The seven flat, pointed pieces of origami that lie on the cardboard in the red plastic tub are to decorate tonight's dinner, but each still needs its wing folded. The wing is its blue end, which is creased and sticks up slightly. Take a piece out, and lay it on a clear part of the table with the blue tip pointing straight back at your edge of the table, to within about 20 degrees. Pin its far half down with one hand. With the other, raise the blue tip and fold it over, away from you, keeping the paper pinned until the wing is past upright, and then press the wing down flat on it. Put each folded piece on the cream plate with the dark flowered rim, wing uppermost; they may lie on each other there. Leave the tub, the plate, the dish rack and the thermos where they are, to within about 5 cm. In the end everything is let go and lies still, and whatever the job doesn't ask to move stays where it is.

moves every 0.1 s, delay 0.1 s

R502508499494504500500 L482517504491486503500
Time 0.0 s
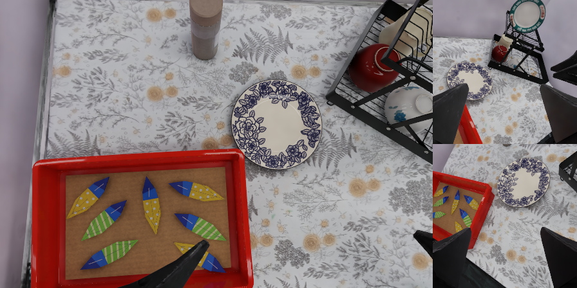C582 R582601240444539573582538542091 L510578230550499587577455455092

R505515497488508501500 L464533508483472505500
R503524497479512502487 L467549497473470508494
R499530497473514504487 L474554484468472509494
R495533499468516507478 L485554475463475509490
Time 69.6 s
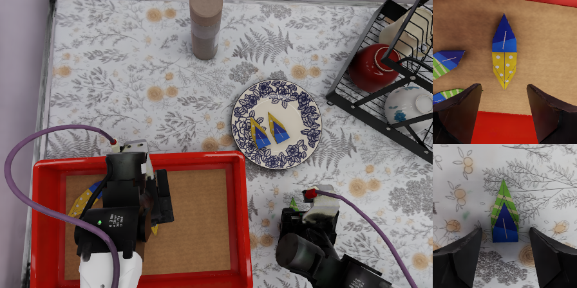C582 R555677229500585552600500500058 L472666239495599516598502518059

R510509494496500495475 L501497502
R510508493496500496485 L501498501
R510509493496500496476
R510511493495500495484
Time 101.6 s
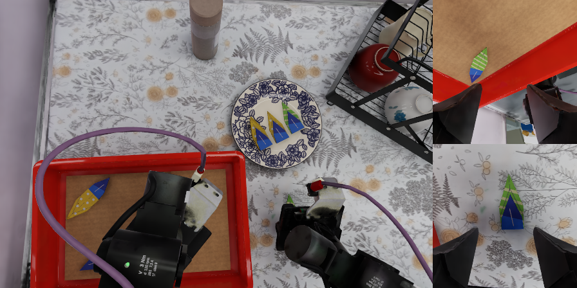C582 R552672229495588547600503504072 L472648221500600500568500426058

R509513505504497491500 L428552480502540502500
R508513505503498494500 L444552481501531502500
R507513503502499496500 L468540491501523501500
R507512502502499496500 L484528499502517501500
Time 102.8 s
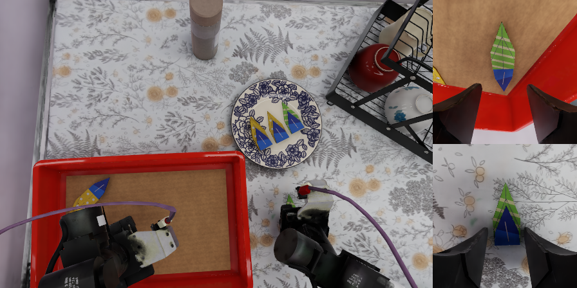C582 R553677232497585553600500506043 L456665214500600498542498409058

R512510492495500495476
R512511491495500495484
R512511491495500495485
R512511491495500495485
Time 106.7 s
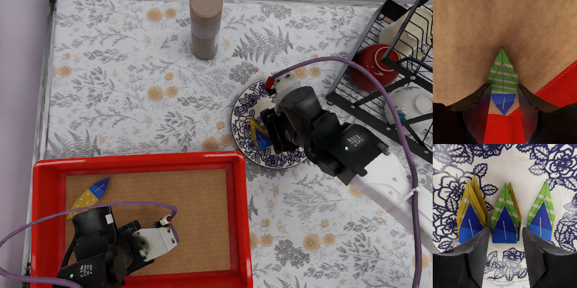C582 R545673282477588542588500548044 L455676214499600500543500410034

R499498500 L504504498
R499498500 L503504498
R499498500 L503504498
R500498501 L503504498
R500498501 L504504498
R500498501 L504504498
L504504498
L504504498
L504504498
L504504498
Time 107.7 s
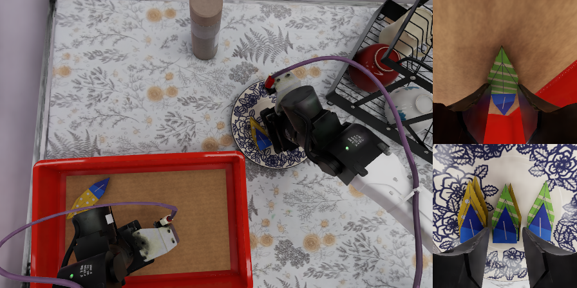C582 R545672282477588542588500548044 L455676214499600500543500410034

L504504498
R504494495498500498500 L507495488493497497500
R508487490495500496500 L511486478489496495500
R504469495498501498500 L515463478490488496500
R499455502502501501500 L517442485493482498500
R499462498502502503500 L530426506501475501500
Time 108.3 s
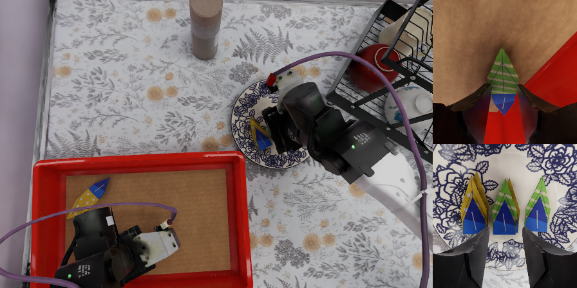C582 R545665283477588542588500548044 L457670211501600492549493413034

R503473491500504504500 L544423515505470502500
R516488467492510506500 L568441515503467500500
R526489449487515510500 L583458514502463498500
R536483433482523518500 L592478510498460497500
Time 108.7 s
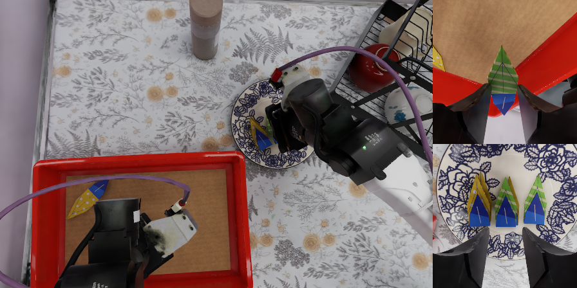C582 R548664276479591537590503543044 L473650219498600502563503422034

R537474432482530525500 L594489510498458497500
R541475434483537532492 L594493512499456498500
R543481435483541535492 L594493514500456498500
R541492435485542535492 L597493519503456497500
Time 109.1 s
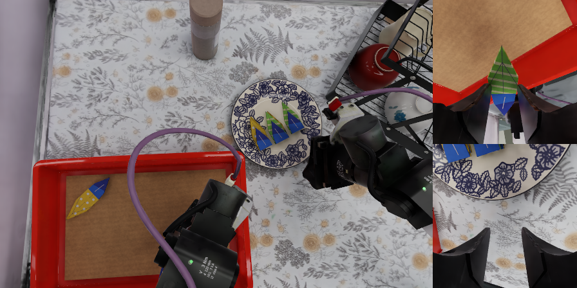C582 R566660253472592528596527509037 L501649222496600497583501444034

R537499438488541535500 L600495522504456496500
R524506442493538532500 L603503524505458495500
R514511445496536529500 L604511525505459494500
R500512451499531526500 L599528523504463494500
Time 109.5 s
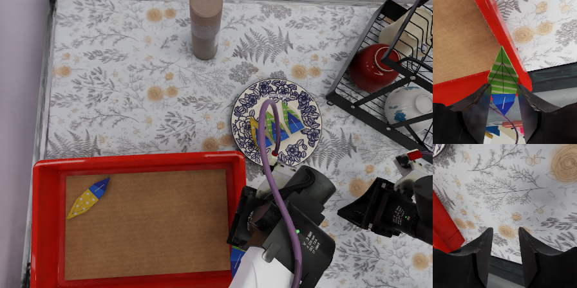C582 R580664231461586532581549469034 L530651228497600499597503474034

R494514454501529524500 L594540522503467494500
R483507460504522524495 L575549516503475495500
R477501465507518523495 L559552513502481496500
R468494478508512522495 L537543508502487496500
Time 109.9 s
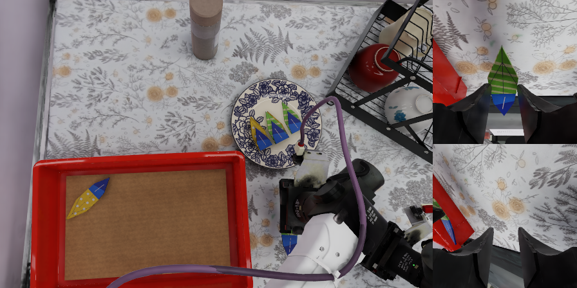C582 R577668214451576542563564456030 L551668232496600498600504498034

R462491487507507520500 L523534505502491496500
R461496499505505514500 L514523502502495497500
R461501505504504510500 L508518499501497498500
R465504507503503507500 L508512499501498498514
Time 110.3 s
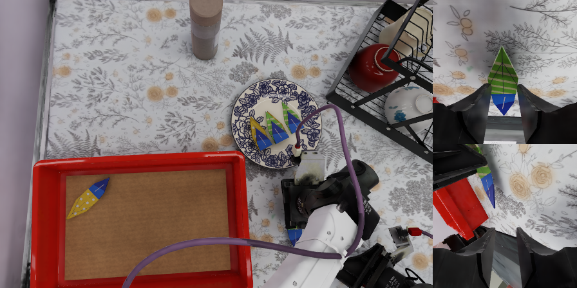C582 R565667209442569544555573459028 L554677233497600499600503504034

R468500509504502508500 L507508499501499499506
R474494510506502509500 L506504498500499500515
R478494509506501509500 L505502496499499500507
R486498507505501507500 L503496495499498501507
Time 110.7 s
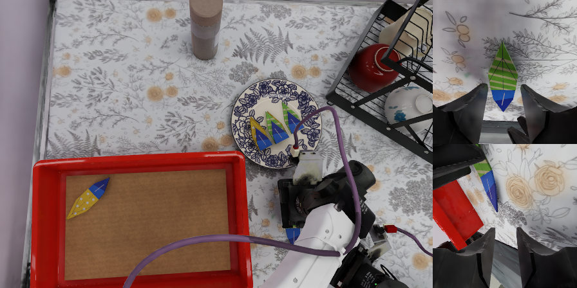C582 R560673209443569544555572458028 L554678233497600499600503505050

R492503504503501505500 L503490495499497501500
R496504502502501504500 L505481501500492500500
R500505500502501503500 L507473508501488498500
R502504499 L507476522503484497461
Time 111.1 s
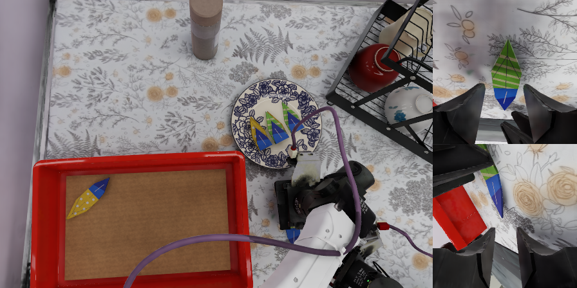C582 R557674211441567545553574459028 L554677232496600498600505509050

R503504498 L504483532503481497461
R504504498 L499494531502484498468
R504505497 L498504525500488499495
R505505497 L500508512499494500500
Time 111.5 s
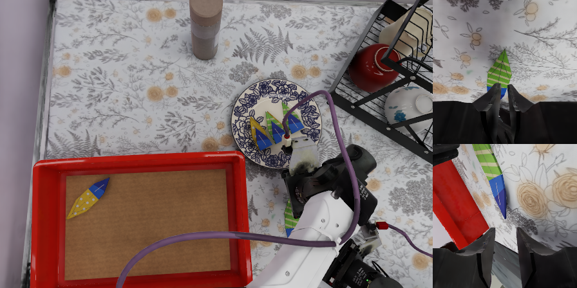C582 R557673211440566545552575460028 L553674241498600499597502523006

R505506497 L504506505
R504505498 L507500504
R502501499 L507497504
L507497504
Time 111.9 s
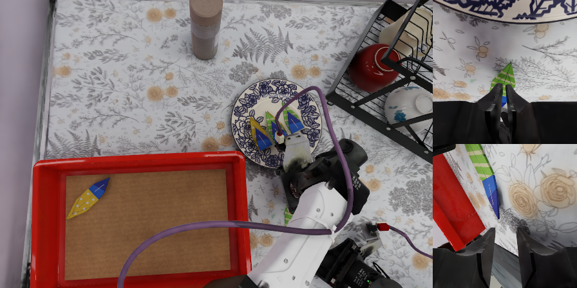C582 R558675210441566546552575460028 L552676241497600498597504524006

L507497504
L507497504
L507497504
L506497504
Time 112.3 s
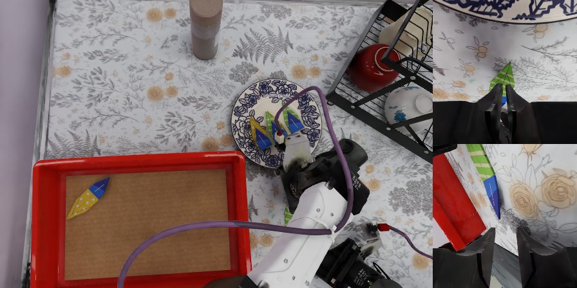C582 R558675210440566546552575460028 L553676241497600498597503525006

L505498503
L502500501
hold
hold
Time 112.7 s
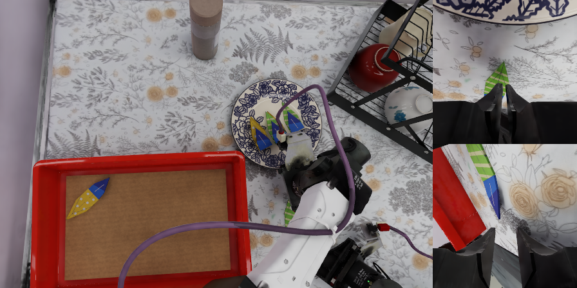C582 R558675210440565546552576460028 L554675242499600499597501526006

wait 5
R499501500 L499500501
R498501501 L498501503
R496502503500501500500 L497503506
R495502505 L497505508
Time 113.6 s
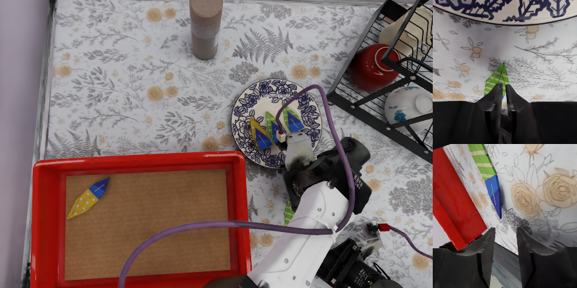C582 R558674210440565546552576460028 L554676242498600499597502526006

R493503507 L497509508
R491502509 L498511507
R491501510 L498513505
R492502510 L498515503
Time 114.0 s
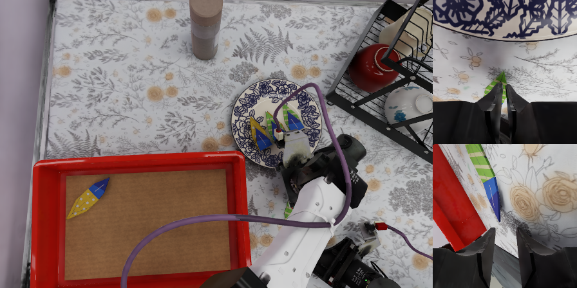C582 R556675211440565547551576460028 L554678244499600499596501527006

R494503508 L496518500
R494504506 L494520499
R494505509499499497500 L492522497498502503500
R493507512498499496500 L492524496498502503500
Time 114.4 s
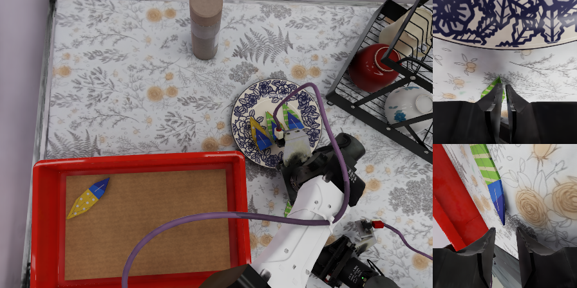C582 R555675212439564547550577460028 L555679244501600499596500527006

R496508514497499494500 L493523496498502503500
R500510513496499493500 L493523496498502503500
R503502513496500493500 L492523496498502503500
R504494514497502494500 L492523496498502504500
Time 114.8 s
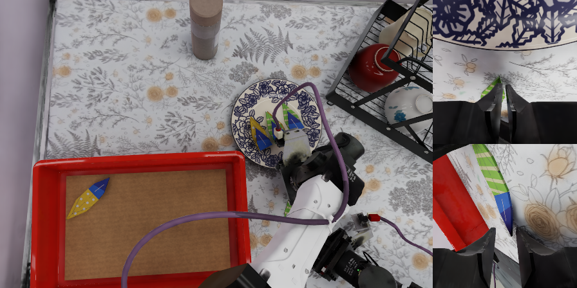C582 R554675217441565547550576458028 L555679244501600499596499527006

R500481519499504496500 L493523496499502504500
R496468523501506500500 L493523496499502504500
R493464534504509503500 L492523496499502504500
R492466544506512505500 L491523497499501504500
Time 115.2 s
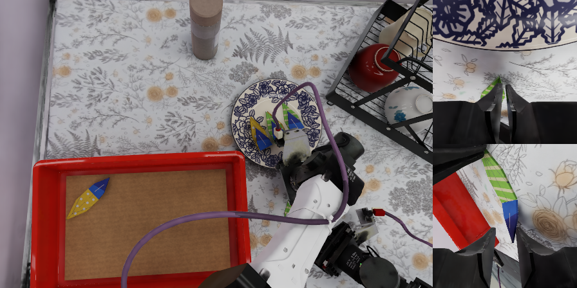C582 R554670221444567549550574455028 L555679244501600499596499527006

R497483544504514504493 L492523497499501504500
R500499540503515503493 L492523497499501504500
R501513528501513501492 L492523497499502504500
R499517520501511501500 L491523497499502504500
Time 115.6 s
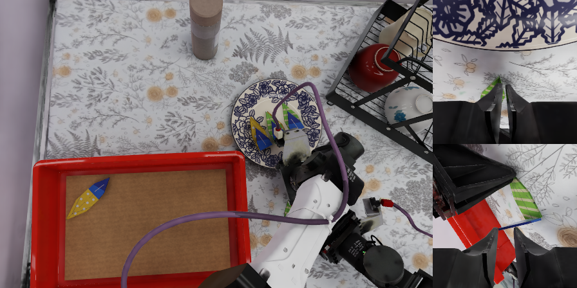C582 R554669231450565557543576451021 L555679244501600499596499527006

R499515514501508501500 L492523497499501504500
R500513510501506501500 L492523497499501504500
R501513506501504501500 L490522495498502505500
R502514503 L488522493497502505500
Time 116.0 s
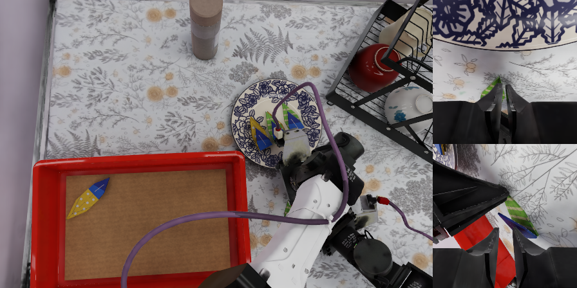C582 R554673233453565560540576449019 L555679244501600499596499527006

R506520499498501497500 L485514490496501507500
R509524495496501495500 L481506487494500509500
R511519492495500492500 L477484487495496510506
R514517489493499490500 L472462488496492510506
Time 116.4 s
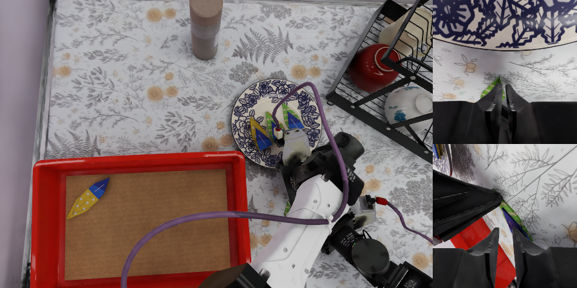C582 R555675233453564560539577449018 L554679244500600498596500527006

R514507486492495486500 L456436491500482510534
R515496484491492483500 L446412500506473507530
R517495485490486475519 L424404505512462505539
R516494489490482470520 L408409505515455505520
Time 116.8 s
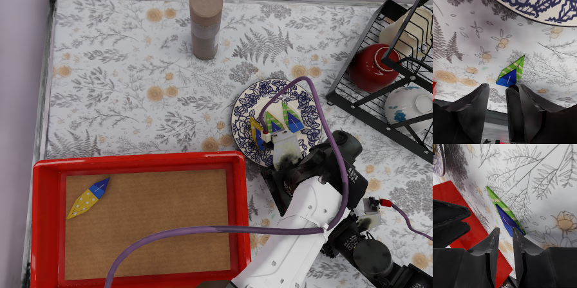C582 R557673230458572555548569447023 L543661244495600498589505546045

R514494496491477463540 L395439498512451509514
R516496498492474458530 L390468490507449512500
R516500499495472453528 L391491486502448514500
R518504499498471450511 L393499486501448515500
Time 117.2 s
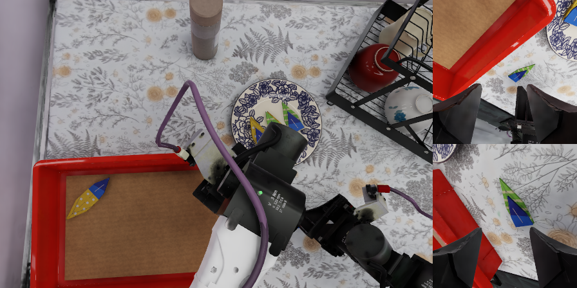C582 R555667233470584545576550458067 L512644245490599507555500584058

R515504497504471451506 L395499487502448515500
R508502496508471454500 L397497487502449515500
R504505496509475462500 L398498489502449515500
R501508498510479469500 L399500490501449515500
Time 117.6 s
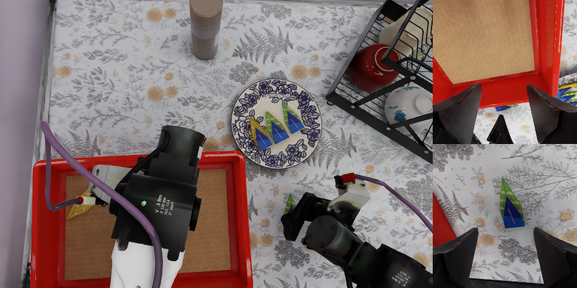C582 R553667231491589545597517484073 L481643244478598501503500600058

R505516500507486477500 L399512491500449515500
R508521501505490483500 L400521491498450514500
R508521504503495489500 L410539489494455512500
R508521505502497492500 L419551490492460510500
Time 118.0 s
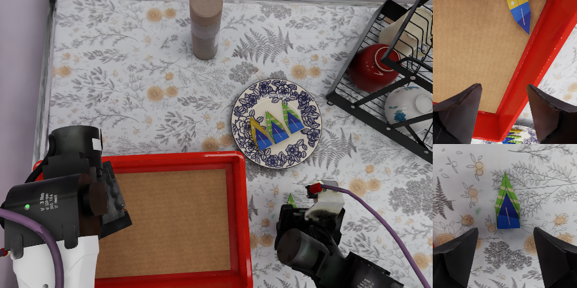C582 R553672230500587548600502497073 L451647243472595487451498587058

R507521503502498494500 L442552488492471507500
R506520503501499494500 L459546488493480506500
R506518502501499495500 L478530489495489505500
R506517502501499496500 L488518490496495505500
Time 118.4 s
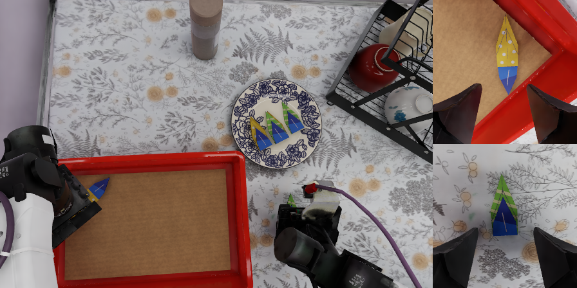C582 R553676230501587549600500497073 L437662241476593473431503572058

R509517499500499495487 L494509491497498504500
R511517498500499494487 L494505490496499504500
R509512499500499494477 L495503489496499503500
R508509498499499495485 L496502488496499503500
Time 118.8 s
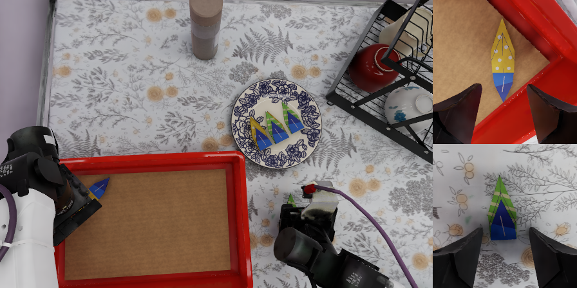C582 R554677230501586550600500498057 L436664242475593474430501571058

R507508498499500495475 L496502488495499503500
R507508498498500495484 L496502488495499503500
R507509498498500495476 L497502489496499502500
R508511497498500495484 L498501491497500501500
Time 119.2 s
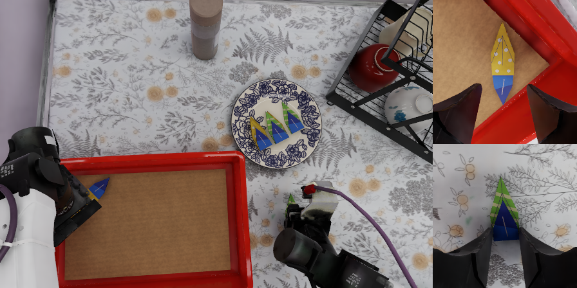C582 R554677230501586551600500498034 L436664241473592472429501571058

R508510497498500495485 L499500493
R508510497498500495485 L500498497
R508510497498500495485 L501498498
R508510497498500495490 L501498499
